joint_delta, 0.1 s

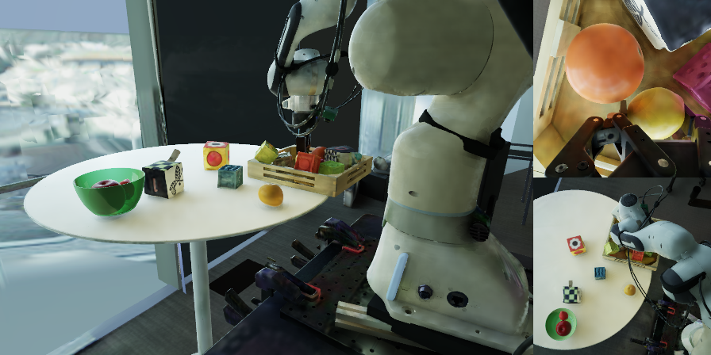R joints -40 38 -3 -103 2 140 -65, 471 -444 32, -2 1 -100, -38 93 1, 56. Camera -82 476 325, 58 -75 -31, -79 -61 0

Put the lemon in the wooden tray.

R501501500496500516501460
